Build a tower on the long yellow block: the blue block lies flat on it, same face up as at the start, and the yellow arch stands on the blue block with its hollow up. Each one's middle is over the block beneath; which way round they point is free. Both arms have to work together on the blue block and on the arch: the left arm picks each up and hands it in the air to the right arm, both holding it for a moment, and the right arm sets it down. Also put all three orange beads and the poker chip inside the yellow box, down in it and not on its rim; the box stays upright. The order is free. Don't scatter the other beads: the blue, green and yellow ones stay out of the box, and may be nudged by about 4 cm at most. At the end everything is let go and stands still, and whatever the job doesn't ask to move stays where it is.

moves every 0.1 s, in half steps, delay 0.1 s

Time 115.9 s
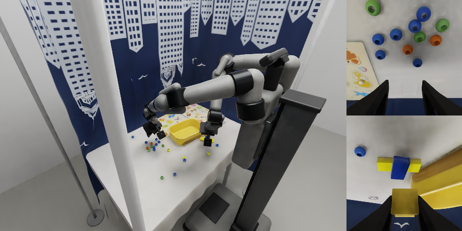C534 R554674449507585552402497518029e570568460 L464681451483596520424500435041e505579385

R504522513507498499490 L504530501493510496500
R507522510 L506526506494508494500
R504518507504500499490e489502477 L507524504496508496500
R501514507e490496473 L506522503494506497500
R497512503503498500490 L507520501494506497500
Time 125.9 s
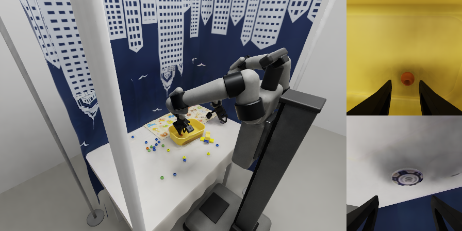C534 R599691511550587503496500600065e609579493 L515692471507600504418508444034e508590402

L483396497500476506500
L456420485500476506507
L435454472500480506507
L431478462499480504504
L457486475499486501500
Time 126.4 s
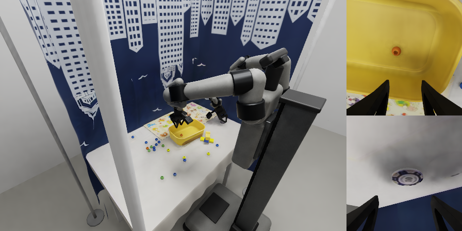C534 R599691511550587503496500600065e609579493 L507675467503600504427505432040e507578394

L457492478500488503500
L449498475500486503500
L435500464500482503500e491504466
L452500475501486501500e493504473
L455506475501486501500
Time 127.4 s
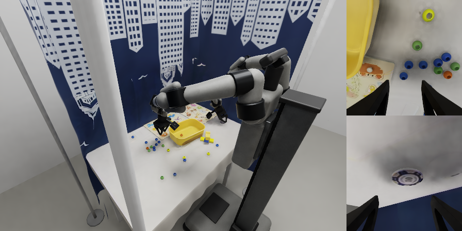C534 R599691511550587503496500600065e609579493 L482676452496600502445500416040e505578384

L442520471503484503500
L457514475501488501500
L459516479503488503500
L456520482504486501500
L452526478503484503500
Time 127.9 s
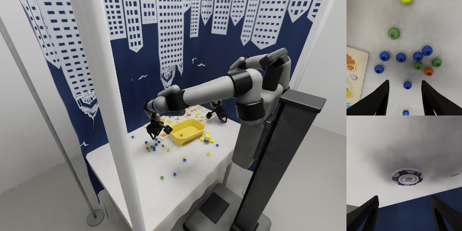C534 R599691511550587503496500600065e609579493 L470680445494600503455500411040e504580382

L460524480501488501500
L475522492504490501500
L480520497503492503500e496522496
L489520500501492501500
L492518497501492501500
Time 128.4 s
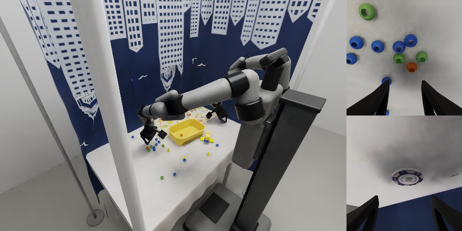C534 R599691511550587503496500600065e609579493 L462686441491600503464500407040e503585382

L490514493501494501500
L489512494501494501500
L487512496
L490510501503494500500
L492508503
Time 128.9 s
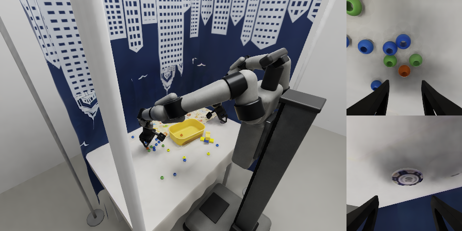C534 R599691511550587503496500600065e609579493 L459689438490599502468498405040e503587382

L499506510
L503502511
L504500513
L504498513
L503498511
L503498511
L503498511
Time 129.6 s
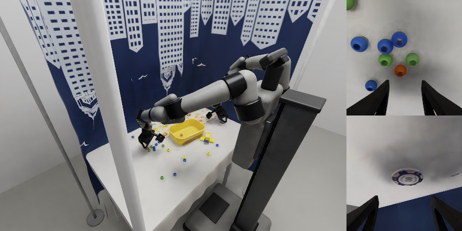C534 R599691511550587503496500600065e609579493 L458690438490599502470499405040e503588382

L501498507
L500498503
hold
hold
R499502501 L499506501
R496506504 L497512503
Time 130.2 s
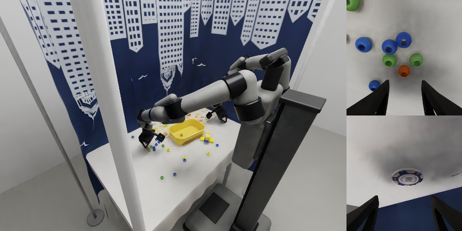C534 R599691511550587502496500600065e609579493 L458690439490599503469500405040e503589383

R496506504 L500512503
R497508503 L503516500
R497510503 L503516500
R497508503 L501514499
R496510501 L501516499
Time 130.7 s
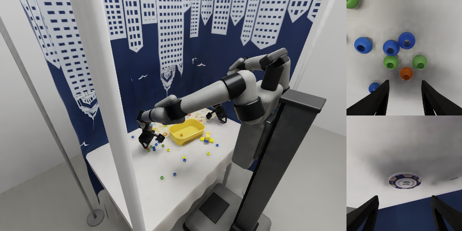C534 R600692512551586502496500600065e608580493 L458693440490599503470500405040e503590384

R494510500 L499516499
R494510500 L501514499
R494508500 L503514500
R496510501 L501514501
R496510501 L501514499
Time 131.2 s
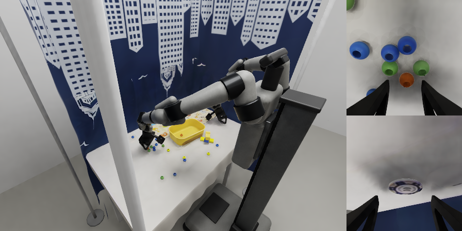C534 R599694512551586502496500600065e607582493 L458695440490599503470500405040e503592385

R496508501 L503512497
R494508503 L500508497
R494508503 L499504499
R496506504
R494506503
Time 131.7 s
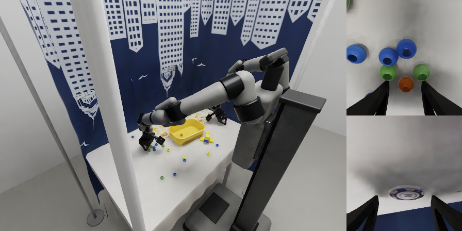C534 R600696512551586501497500600065e607584493 L458697440490599503470500405040e503593386

R496506504
R494508503
R496510501
R500500500500500500500
hold
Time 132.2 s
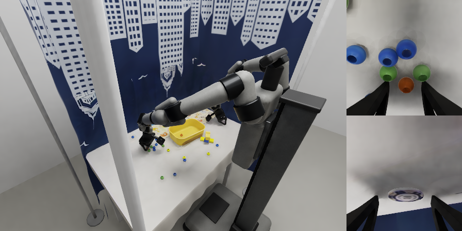C534 R599697512551586502497500600065e606584493 L458697439490599503469500405040e503593386

R500498500
hold
R500500503501500501465 L500500500500500500469
R500500503501500501465 L500500500500500500469
R500500503500500500478 L500500500500500500482
R499500501500500500492 L500500500500500500493
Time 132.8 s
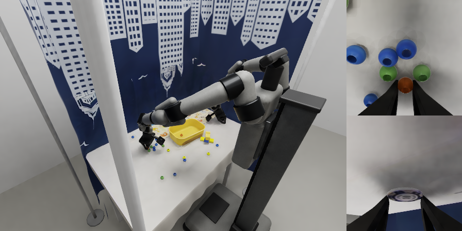C534 R600697512551586502497500600039e607584493 L458697440490599503469500405017e503593386

R499500501500500500492 L500500500500500500493
R499500499500500500492 L500500500500500500493
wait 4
L503478500
L504456501499502499490
L531432514494506500490
L552420521493510501490
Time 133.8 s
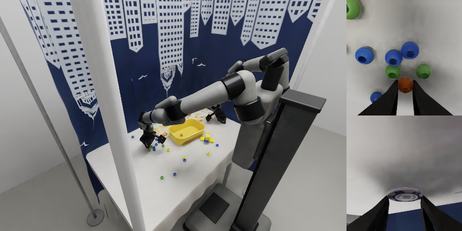C534 R600697512551586502497500600039e607584493 L461693440491600502468499405018e503591384

L568434528494512500490
L560450525494510500490
L552462515492508500490
L533476507494504500490
L540478514496504499490
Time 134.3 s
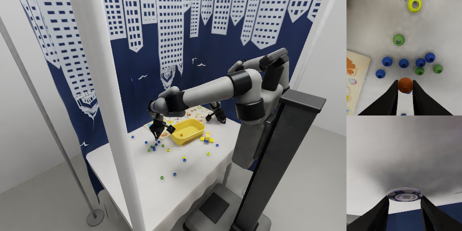C534 R599697512551586502497500600039e606584493 L476681447492600498459495409018e504580382

L552476515494504500490
L569472524493508499490
L545478520496506499490
L544482518496506499490e500498503
L558484518493506499490e500498503
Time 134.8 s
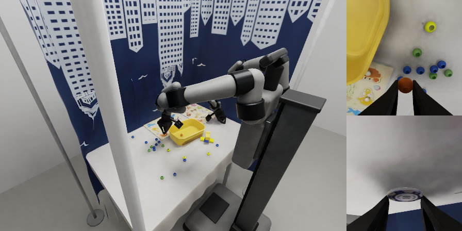C534 R599697512551586502497500600039e606584493 L487676451492599494454491412018e505577383

L574482525494508497490
L550488518496506499490
L550494518496508499490
L558500518493508499490
L576502525493510496490
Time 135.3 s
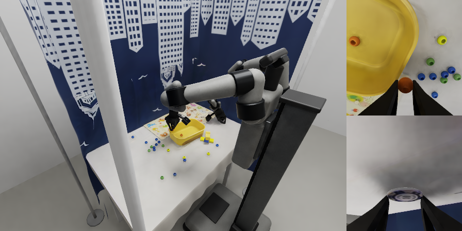C534 R599697512551586502497500600039e606584493 L499673456492599491449488415018e505577385

L558498521496508496490
L537524511496506499490
L527548504493506499490
L528558503493508499490
L530544501493508499490
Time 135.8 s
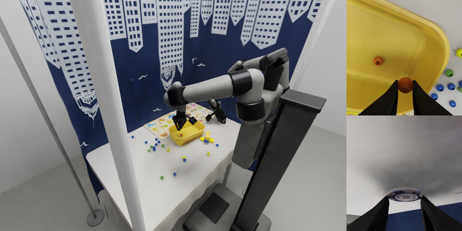C534 R599697512551586502497500600039e606584493 L511678461493599488444486418018e506581392

L513534499496504499490
L501530499
L499528496
L504524496
L506518500499502499490
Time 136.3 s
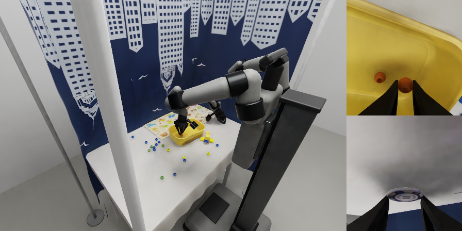C534 R599697512551586502497500600039e606584493 L513686462493599486442485420018e506587395

L503518497
L503516497
L503516497497502500490
L501514499
L503510497499502499518
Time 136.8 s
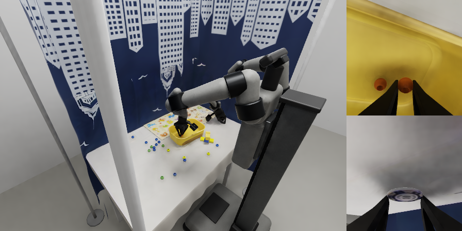C534 R599697512551586502497500600039e606584493 L513690462493599485441484421018e506589397

L503504497500502500518e497510494
L501502496500502500515
L500500494
L497500492
L496500493
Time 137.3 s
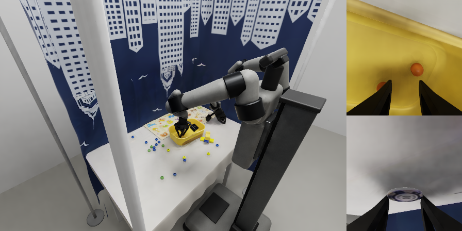C534 R599697512551586502497500600039e606584493 L514691462494599486440485421034e506591397

L497500494
hold
hold
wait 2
R500480500 L500476500
R499462499 L500452500499498501500
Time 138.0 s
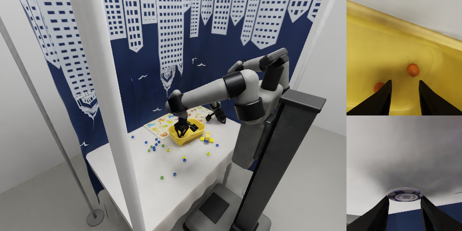C534 R599697512551586502496500600039e607583493 L513691461493599485440484422034e506590396

R490454496499498504490 L494432494499488504500
R483460494499498507490 L489426486500480508500
R482468487497498506490 L486432480499478510500
R477472486497500506490 L479456459499480510507
R472474483497500506490 L474474441500482508507
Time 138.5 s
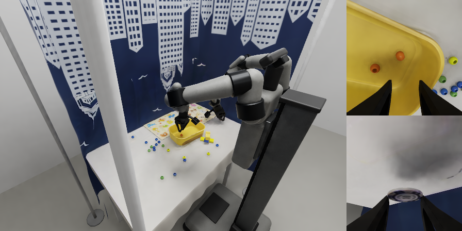C534 R594688510547588502494501600039e608576492 L512676458490598483450480416035e505580390

R467474482497498506490 L471482427499480507505
R480482489 L477486452499484504500
R479484487499498504490 L479488459500486506500
R473484482497498506490 L479492448501484507500
R463480478497498506490 L474494429500480508500e505480438
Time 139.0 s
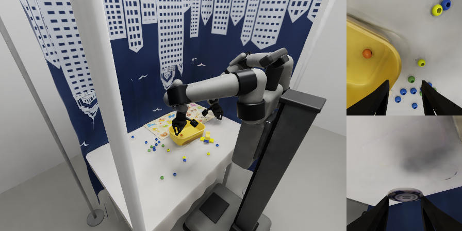C534 R588684506543590501492503600039e608573491 L507672444486597480462476411040e506573379

R476484487 L473496451501484507500e504490453
R476486487499498504490 L476498453501486507500
R473486485499496504490 L479500442500484508500
R463482480497496506490 L474502427500482508500
R473486485 L473496453503486508500
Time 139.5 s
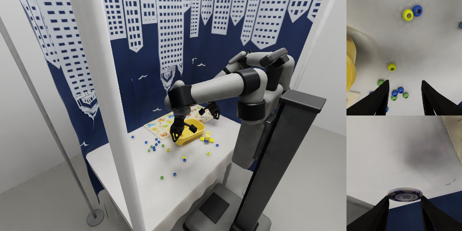C534 R580680502539592500490504599039e606571490 L502672428484596476476473407040e507569367

R474488486499498504490 L474496458503486508500
R472486483499498504490 L477498449503486508500
R462484476497498506490 L473502431501482510500
R473488485 L474500452501486510500
R476490487500496503490 L477500458503486508500
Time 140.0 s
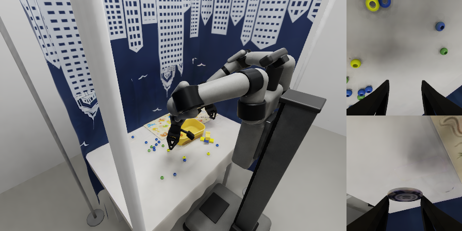C534 R572677498534594498488506599039e604569489 L496673414480594474491472405040e511566357

R472488486500496506490 L474502449504486510500
R459486479499496507490 L469502429503482511500
R472490486 L477502449501486507500
R473492487499498504490 L479500459503488508500
R470490485500498506490 L474502452503486511500
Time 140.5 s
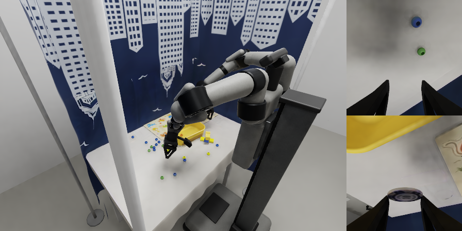C534 R565675493531595497485508599039e601569488 L491673400477593472504472404040e516563349

R462488479500498506490 L470504428503482511500
R472492486 L477504449503486508500
R474494489500498503490 L476502453504488510500
R470494487500498506490e483492489 L473504448503486511500
R462492482499496507490e482492487 L470506428501482513500
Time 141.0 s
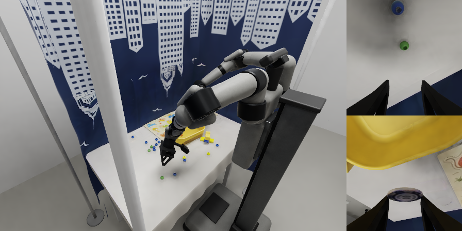C534 R557673489527596497484508598039e598569487 L486674388473592471516475405040e520562343

R470494487500496506490 L477506449501486510500
R473496490499498504490 L476506451503488508500
R466496486500498506490 L473510442504486510500
R456496479499498507490 L469512424501482513500
R472500483 L480508444500486508500
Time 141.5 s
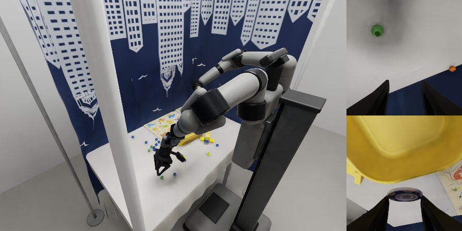C534 R549671485522597497480508598039e594568485 L480676374469590469530478407040e524561338

R473504487499498504490 L480508452503488508500
R467506485500498506490 L474510444503486511500
R457504478499496507490 L471514424501482513500
R470504485499496507490 L483512444501488507500
R474512486497498506490 L483512449503488508500
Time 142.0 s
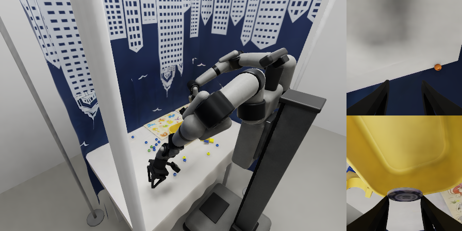C534 R541671480518598496478508597039e590570483 L474678359465587466542482411040e526562336

R473520487500498506490 L479514442504486510500
R467526482499498507490 L474516424503482511500
R476518485 L483510444503486508500
R489526497500498506490 L483514449503486508500
R493536504500496506490 L479516448504486510500
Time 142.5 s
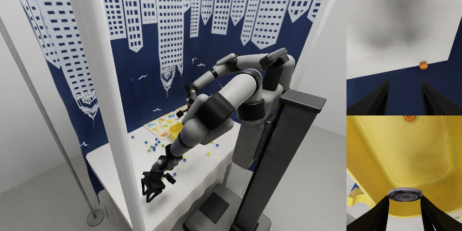C534 R535675476514599494476509597039e587574482 L470681346462586465552488416040e526563335

R499542504500498506490 L476518436503486511500
R503536503 L483516452503488508500
R503532500499498501490 L486516463503490508500
R500528506 L487518473503490508500
R503526503 L490518482503492506500
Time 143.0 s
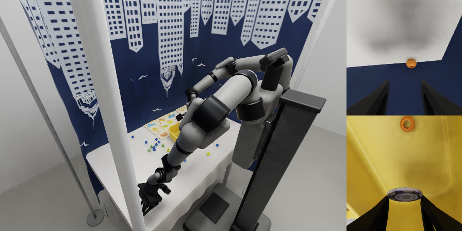C534 R533683477510599494474508596039e586578483 L466685333460583462562494422040e524565336

R504522499 L491516489503494506500
R504518499 L490512490503496506500
R504516501 L493512490501496504500
R503516503501500501490 L491510492501496504500
R503516503 L491508492501496504500
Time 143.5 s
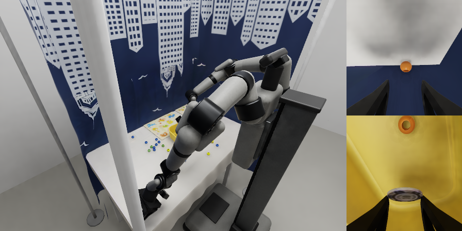C534 R534687477509599494473508596039e586581483 L465688329459583462566498425040e521568337

R503516503 L493508493501496504500
R503510506501500501517 L494506497
R503506506501500501517 L496504501
R503504506503500500513 L494502506
R504504510 L494500503
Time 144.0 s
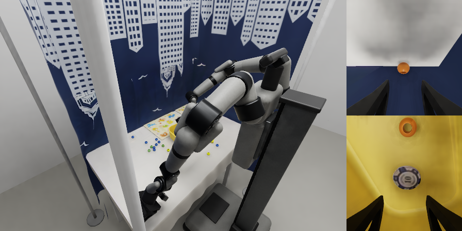C534 R533689476508599494473508596053e586583483 L464689328458582461567499426040e520569338

R506504506 L494500503
R506502503 L494500503
R501502501 L497500503
L499502501
hold
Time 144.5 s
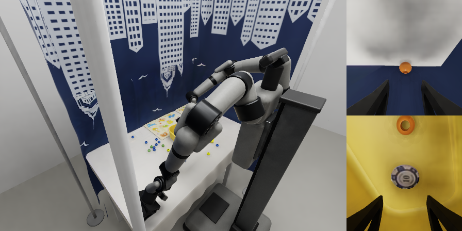C534 R534689477509599494473508596054e586583483 L464689328458582461567500426040e520570338

hold
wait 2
L497504500
L496510499
L497512497
L500514497
